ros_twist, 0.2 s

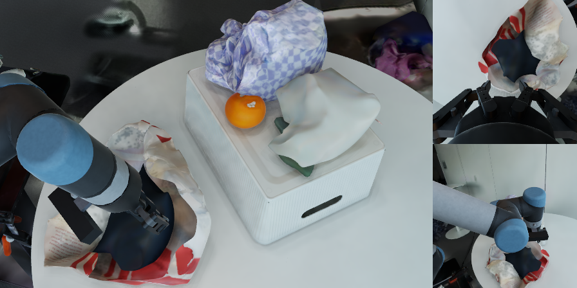R 535 -81 177, 21 28 -94, -80 60 0, 70. Camera 726 -424 888, -12 57 -82, 98 21 0

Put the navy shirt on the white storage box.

twist: {linear: {x: 0.001, y: -0.003, z: -0.147}, angular: {x: 0.00, y: -0.01, z: 0.02}}
gripper: {position: 0.068}
